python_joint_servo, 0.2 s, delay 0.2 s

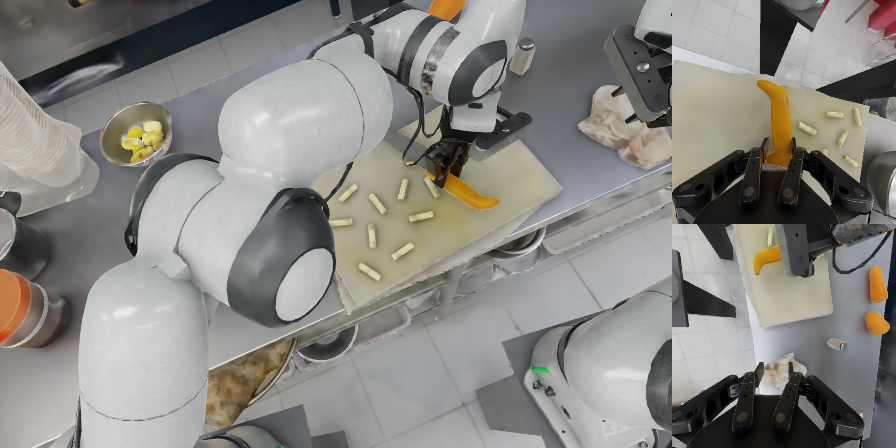R joints 12 -50 -44 -160 -35 128 -95, 338 -480 243, 24 0 -97, 97 2 24, 44. L joints -39 45 -17 -78 9 103 100, 386 -214 95, -23 21 -95, -34 89 29, 40. Camera 1 2 886, 42 2 -91, -27 -95 -14
right.servo_j([0.214, -0.870, -0.769, -2.785, -0.617, 2.236, -1.661])
right.gripper.move(0.044)
left.servo_j([-0.689, 0.779, -0.304, -1.357, 0.162, 1.798, 1.743])
left.gripper.move(0.040)

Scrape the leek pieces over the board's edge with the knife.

right.servo_j([0.230, -0.914, -0.675, -2.895, -0.596, 2.326, -1.515])
right.gripper.move(0.045)
left.servo_j([-0.634, 0.778, -0.296, -1.324, 0.067, 1.682, 1.680])
left.gripper.move(0.000)
